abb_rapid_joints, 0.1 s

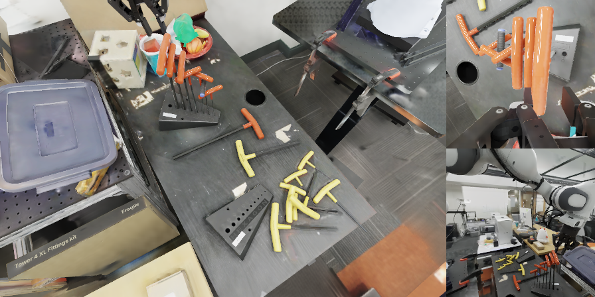R joints -52 47 25 -78 -10 110 105, 581 -342 320, -11 25 -96, 71 -66 -25, 34. Camera 808 145 706, -30 -33 -89, -74 67 0
MoveAbsJ [-51.7,47.0,25.1,-78.2,-10.0,109.7,104.6], vmax, fine, tool0;
g_MoveTo 33.9;

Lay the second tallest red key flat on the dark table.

MoveAbsJ [-51.9,47.3,24.9,-80.9,-10.3,112.6,104.8], vmax, fine, tool0;
g_MoveTo 34.1;
